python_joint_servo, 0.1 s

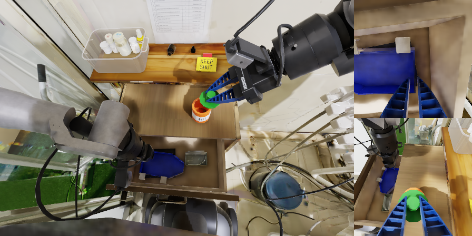R joints -75 -72 65 -99 46 -58 21, 356 -48 94, -11 76 -64, 99 15 0, 22. L joints -74 66 -98 -132 -117 -65 3, 211 188 -130, -5 3 -100, 3 100 3, 14. Camera 135 -10 444, 39 13 -91, 10 -99 -9
right.servo_j([-1.303, -1.262, 1.128, -1.735, 0.798, -1.012, 0.368])
right.gripper.move(0.022)
left.servo_j([-1.299, 1.155, -1.711, -2.300, -2.037, -1.127, 0.052])
left.gripper.move(0.014)

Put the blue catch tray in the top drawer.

right.servo_j([-1.317, -1.203, 1.154, -1.736, 0.831, -0.970, 0.399])
right.gripper.move(0.000)
left.servo_j([-1.305, 1.157, -1.707, -2.307, -2.031, -1.132, 0.051])
